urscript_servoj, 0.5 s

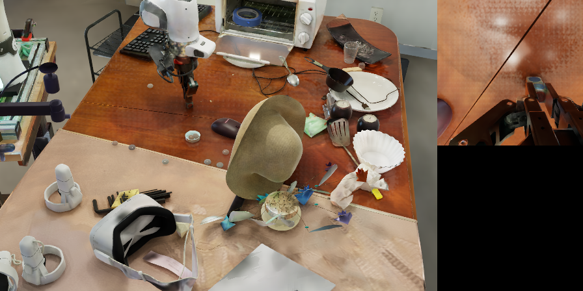R joints 35 47 -32 -119 54 152 -58, 549 -19 39, 1 0 -100, -33 94 -1, 16. Camera 560 -1400 1009, 5 76 -65, 100 -6 0
servoj([0.6078, 0.8116, -0.5653, -2.0809, 0.9353, 2.6516, -1.0081])
rq_move(209)

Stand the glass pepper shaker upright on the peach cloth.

servoj([0.6233, 0.7928, -0.5835, -2.0917, 0.9196, 2.6395, -0.9961])
rq_move(138)
